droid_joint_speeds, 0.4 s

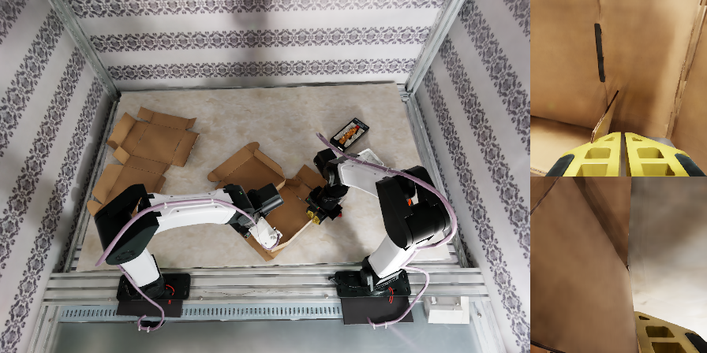R joints 21 95 49 -49 -23 66, 191 -156 25, -22 33 -92, -72 -69 -7, 2. L joints -60 98 59 -40 -11 74, 182 27 43, 26 -7 -96, -67 70 -23, 0. Camera -169 -28 936, 49 2 -87, -1 -100 -2

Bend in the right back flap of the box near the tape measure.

[0.00, 0.00, 0.00, 0.00, 0.00, 0.00, 1.00, 0.00, 0.02, 0.01, 0.00, 0.00, 0.00, 1.00]
